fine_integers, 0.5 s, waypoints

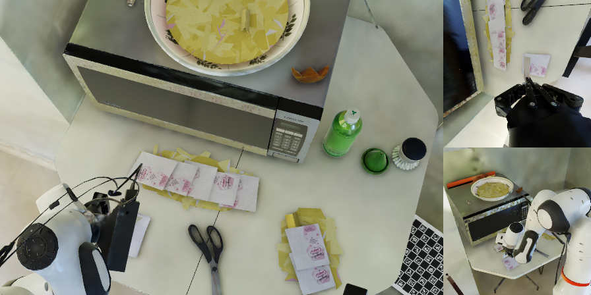R 478 126 126, 33 6 -94, -93 -15 -33, 2. Camera 372 -212 1218, 31 14 -94, 38 -92 -2
47828,12640,12605,-21806,18566,-3114,190

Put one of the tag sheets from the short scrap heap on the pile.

47611,12505,9566,-21777,18544,-3213,1525
